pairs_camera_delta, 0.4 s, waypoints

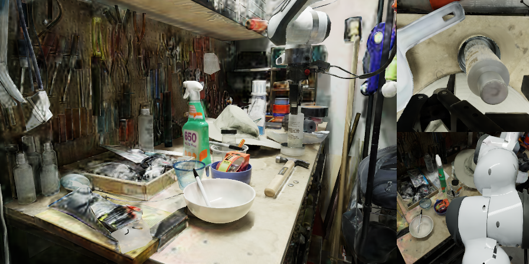R 344 -67 960, 2 99 16, -45 16 -88, 80. Camera 266, -2 -98 -19

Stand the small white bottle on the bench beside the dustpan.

position x=+1 y=+20 z=+3 rotation rx=+1.0 ry=-0.2 rz=+0.5 grip=-1
